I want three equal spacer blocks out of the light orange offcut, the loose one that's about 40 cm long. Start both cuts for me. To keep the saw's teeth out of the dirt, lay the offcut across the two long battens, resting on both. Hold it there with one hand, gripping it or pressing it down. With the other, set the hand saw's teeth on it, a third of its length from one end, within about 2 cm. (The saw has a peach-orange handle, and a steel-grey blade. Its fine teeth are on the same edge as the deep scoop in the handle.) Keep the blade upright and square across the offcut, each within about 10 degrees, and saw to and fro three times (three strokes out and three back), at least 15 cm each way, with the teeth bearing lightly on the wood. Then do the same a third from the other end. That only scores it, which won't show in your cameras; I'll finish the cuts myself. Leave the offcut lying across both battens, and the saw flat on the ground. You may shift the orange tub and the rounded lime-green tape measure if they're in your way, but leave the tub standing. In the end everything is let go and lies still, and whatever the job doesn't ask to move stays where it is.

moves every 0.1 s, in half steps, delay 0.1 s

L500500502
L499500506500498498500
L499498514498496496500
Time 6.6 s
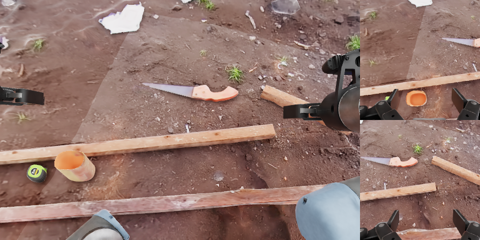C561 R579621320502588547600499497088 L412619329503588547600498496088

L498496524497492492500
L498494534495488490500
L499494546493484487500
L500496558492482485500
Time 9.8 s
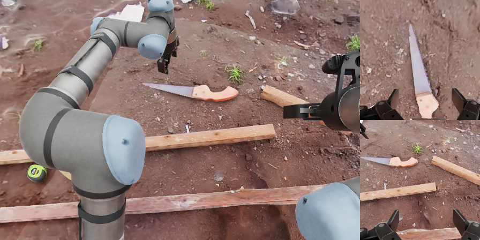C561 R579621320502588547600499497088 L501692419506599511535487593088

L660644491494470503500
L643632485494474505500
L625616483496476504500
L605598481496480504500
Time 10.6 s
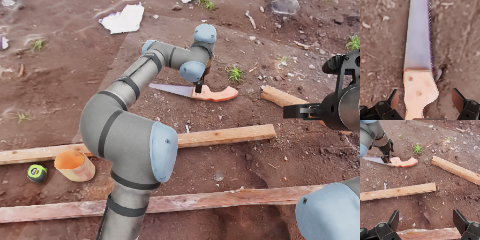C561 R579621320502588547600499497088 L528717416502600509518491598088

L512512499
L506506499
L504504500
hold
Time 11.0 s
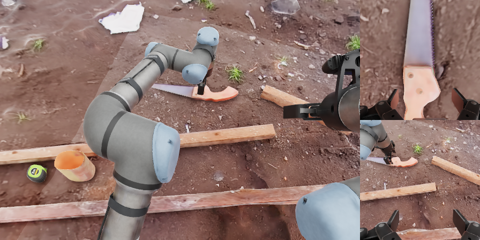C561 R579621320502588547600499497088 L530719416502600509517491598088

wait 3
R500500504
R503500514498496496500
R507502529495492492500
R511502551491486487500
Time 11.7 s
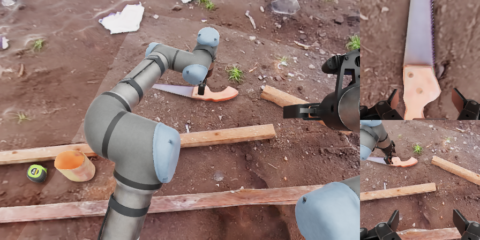C561 R579621320502588547600499497088 L530719416502600509517491598088

R518506573486480483500
R526512596482474480500
R534522617477468476500
R546536636473464475500
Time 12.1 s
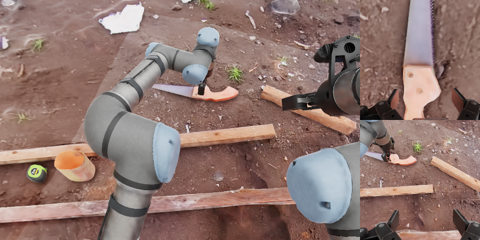C561 R581622330505591542599491507088 L530719416502600509517491598088

R560554653469458473500
R576574667465454475500
R591596676463450476500
R607620680462448480500
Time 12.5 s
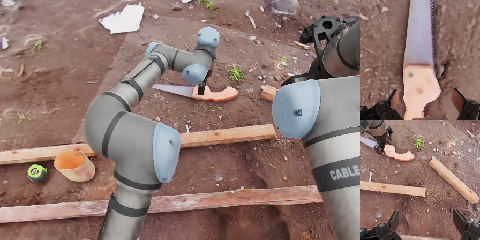C561 R588629348509595530595483526088 L530719415502600509517491598088

R623646680460446482500
R601620636469458489500
R612638629469456491500
R623658622467456495500
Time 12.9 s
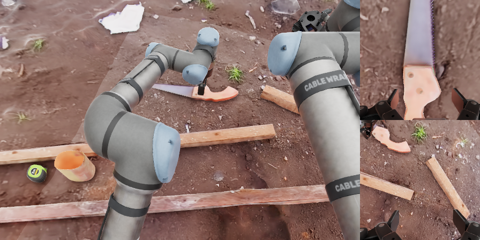C561 R600642366511598519587481545088 L530719415502600509517491598088

R641686622466452498500
R616654593472462499500
R625670586472460501500
R630684573472460505500
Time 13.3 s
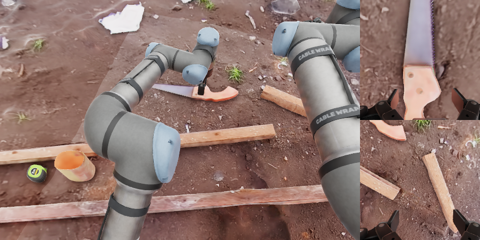C561 R616663381510599506576488564088 L530719415502600509517491598088

R640704566473456507500
R612664549479466506500
R612668537479466508500
R607666527481468508500
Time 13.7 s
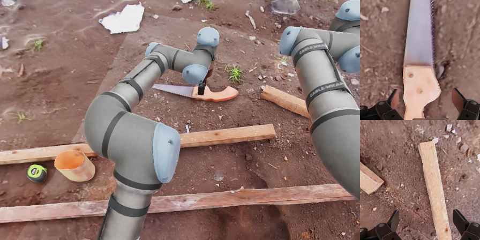C561 R631685388507600497565497576088 L530719415502600509517491598088

R607668519481470510500
R600660512483472510500
R585640505485476510500
R562606502489482507500
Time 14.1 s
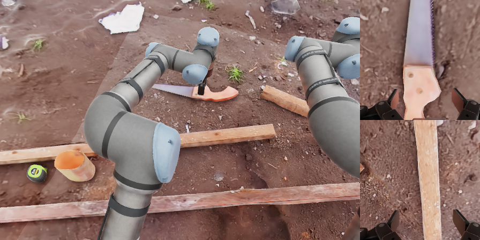C561 R644704390504599490555506583088 L530719416502600509517491598088

R540570500492488505500
R522540500496494502500
R512522501
R506510499
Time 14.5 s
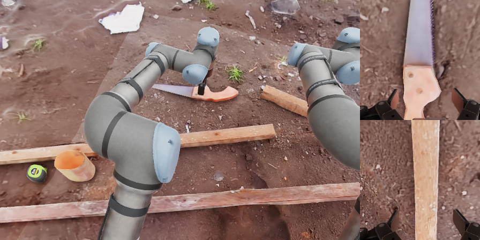C561 R648712390503599487551509586088 L530719416502600509517491598088

R504506502
R502504502
hold
hold
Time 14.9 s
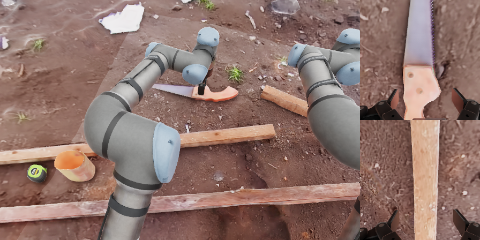C561 R649713390503599487551510586088 L530719416502600509517491598088

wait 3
R500508498498500500490 L498510498502500498500
R500518496498500502490 L496522496504500496500
R499528494496500502490 L494534497505500493500
R499536492 L491540495505500491500
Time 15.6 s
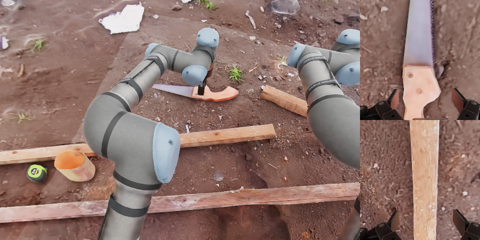C561 R649714390503599487551510586083 L530720416503599510517490598088

R499540492496500502500 L492544497505500493500
R499542492 L494546497503500494500
R499544492 L496546500
R499544492496500502500 L498548502
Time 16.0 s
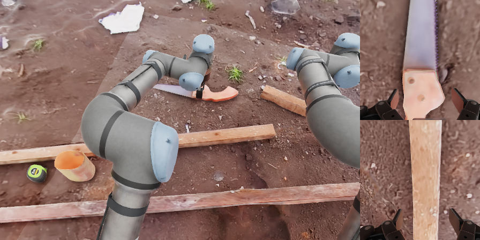C561 R649718390502599486550511586078 L529725415506599512516487598088

R501544492 L500546502
R501544490 L500544500
R501540492 L500532500
R499534492 L500524498
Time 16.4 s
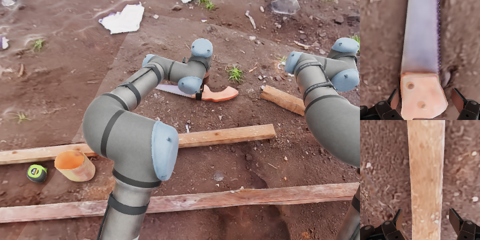C561 R649724389501599485550513585078 L529729416507599513516486598088

R499524494 L500516498
R499516494 L500512498
R500510496500500500460 L500510498500500500460
R500506496500500500460 L500508498500500500460
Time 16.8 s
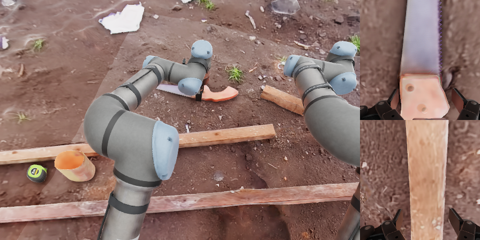C561 R649726389501599485550513585078 L530731416507599513516486598088

R500504496500500500460 L500508498500500500460
R500502496 L498506496
R500502498500500500460 L500504498500500500460
R500500498500500500460 L498500496500500500460
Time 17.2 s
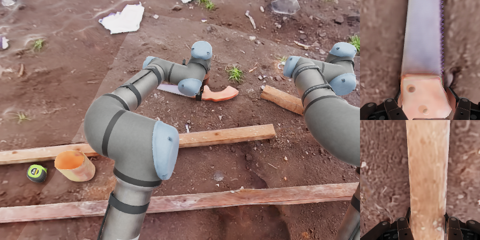C561 R649727388501599485550513585048 L529731416507599513516486598074

R500500498500500500460 L497494492498500500460
R500500498498500500460 L497494492498500500460
L497494492
L497494494
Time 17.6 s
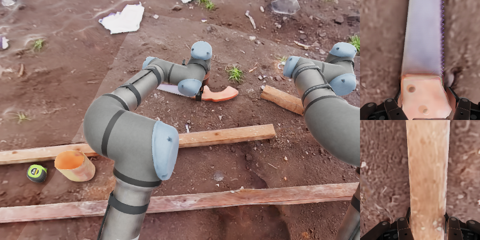C561 R649727388501599485550513585048 L529731415507599512516487598074

L498494498
L500494498
R500486500 L500478500
R500472500 L500464500
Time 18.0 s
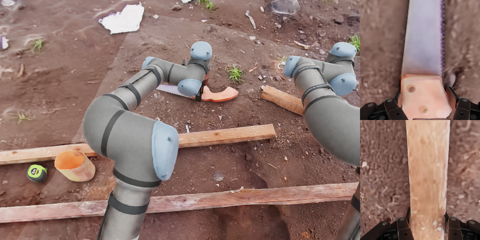C561 R649727388501599484550513585048 L529731415507599512516487598073

R500426502 L500420502
R500382504 L500378504
R498384502504504498490 L498380498500508504490
R494402501504506498490 L493396491499516508490
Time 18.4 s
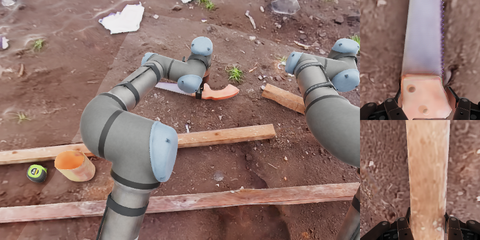C561 R649719388501599483550514585048 L529722414507599511516488598073

R492430497504510496490 L488420483497524510490
R490452497502510498490 L488442481497524512490
R489464495502512496490 L488452479495528513490
R487470493502514498490 L486456477495530513490
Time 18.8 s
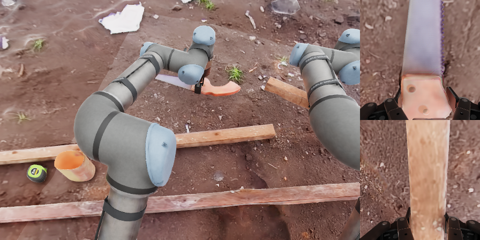C561 R648712387501599484554513583048 L527713412503600509526490596073

R487472493502514496490 L485456475495532515490
R489476495502512498490 L488460479495528513490
R487476495502514498490 L488460477495530515490
R487476493502514498490 L488460477495530515490
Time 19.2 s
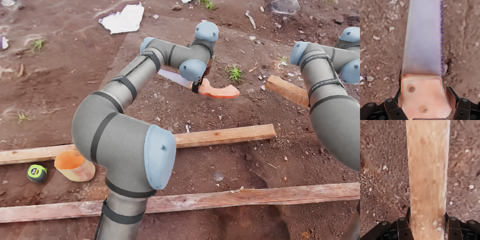C561 R647709386501599484559512580048 L526709409499600507538494592073

R487474493502514498490 L486458477495532515490
R487476493502512498490 L488462479497528512490
R487476493502512498490 L486462479495530513490
R487476493502514496490 L486462477495530515490
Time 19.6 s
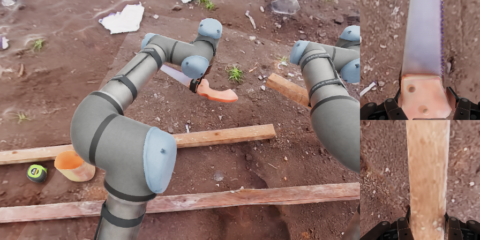C561 R646707385501599484563512577048 L524705406494600505549499587073

R487476493502514496490 L485460475495532515490
R487478495502514496490 L488464479495528515490
R487478493502514498490 L488462479495530515490
R487476493502514498490 L486462477495530515490
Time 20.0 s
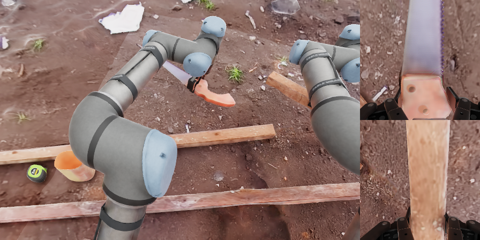C561 R644705384502599484568511573048 L522702403488599503560504580073

R487476493502514498490 L486460477495532515490
R487478495502512498490 L488464479495528513490
R487478493502512498490 L486462479495530513490
R487478493502514498490 L486462477495530515490
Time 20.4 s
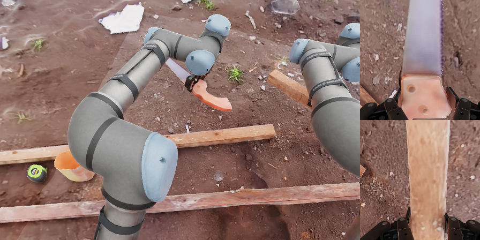C561 R643703383502599484572510569048 L520698400483598503569510572073

R487476493502514498490 L485460475495532515490
R487478493502512498490 L488466479497528512490
R487478493502514498490 L488466479495530515490
R487478493502514496490 L486466477495530515490
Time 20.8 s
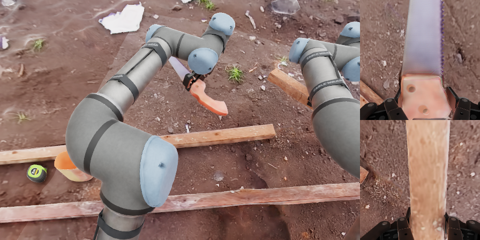C561 R642701382502599484576509565048 L518694398478597503577516562073

R485476493502516496490 L483464476494532517490
R487480495502512498490 L486468477495528513490
R487478493502512498490 L486468477495530515490
R487478493502514498490 L485466475495530515490
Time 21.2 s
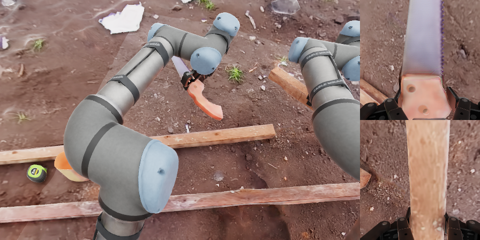C561 R641700381502599484579508561048 L517691395473596504582521553073

R487476491502514498490 L485464473494534517490
R487480493502512498490 L488470477495528513490
R487480493502514498490 L486468477495530515490
R487480493502514496490 L486468477495530515490
